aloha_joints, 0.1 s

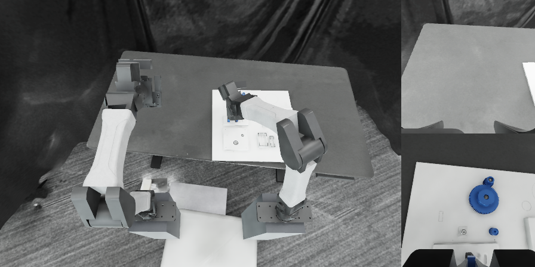R joints 29 109 73 -26 25 20, 390 -96 44, 58 -15 -80, -1 -98 18, 9. L joints 0 73 72 -41 0 1, 342 248 229, 75 -1 -66, -2 -100 -1, 74. Camera -131 50 871, 47 1 -88, 1 -100 -1
[-0.006, 1.274, 1.263, -0.710, 0.008, 0.017, 1.00, 0.511, 1.905, 1.281, -0.453, 0.428, 0.352, 0.12]

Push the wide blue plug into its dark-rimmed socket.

[-0.006, 1.274, 1.263, -0.710, 0.008, 0.017, 1.00, 0.511, 1.920, 1.282, -0.452, 0.427, 0.352, 0.00]
